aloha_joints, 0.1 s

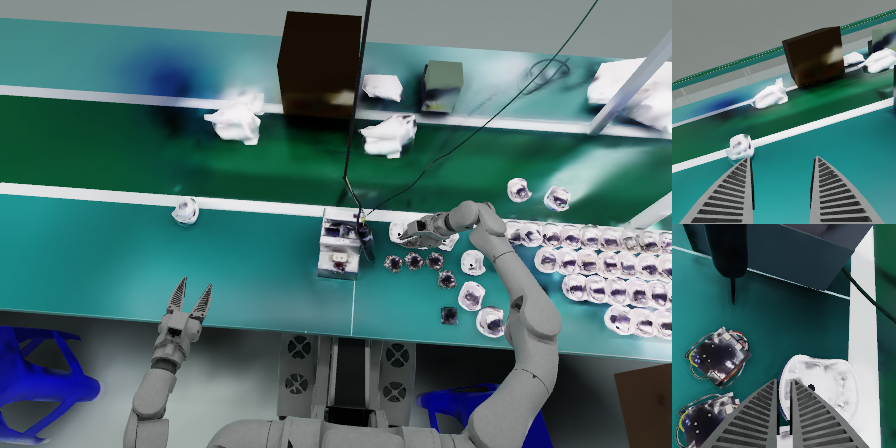R joints -18 -43 -78 -62 11 1 64, 628 -157 35, 13 43 -89, 96 16 21, 11. L joints 154 15 -50 -145 -30 14 -17, 367 453 202, 94 0 -35, -10 -96 -27, 62. Camera 35 57 1306, 45 2 -89, 7 -100 2
[2.696, 0.269, -0.880, -2.531, -0.525, 0.243, -0.298, 0.51, -0.309, -0.744, -1.369, -1.090, 0.186, 0.015, 1.118, 0.09]

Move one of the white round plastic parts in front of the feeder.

[2.696, 0.269, -0.880, -2.531, -0.525, 0.243, -0.298, 0.52, -0.296, -0.758, -1.365, -1.117, 0.189, -0.003, 1.136, 0.00]
